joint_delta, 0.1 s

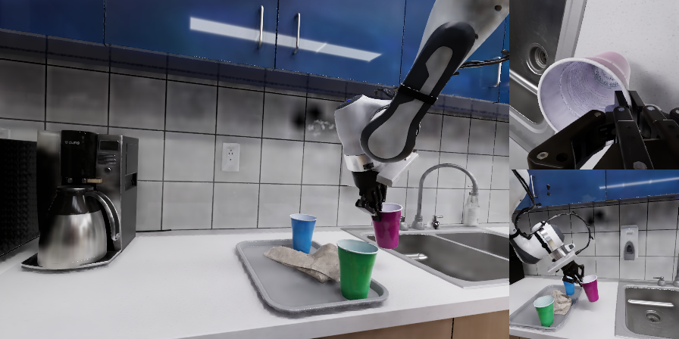R joints -1 2 -2 -138 -48 142 13, 521 -104 165, 16 -47 -87, -28 82 -50, 9. Camera -61 439 311, 96 -28 -4, -27 -96 5

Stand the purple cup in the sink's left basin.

R496497501498500502499501
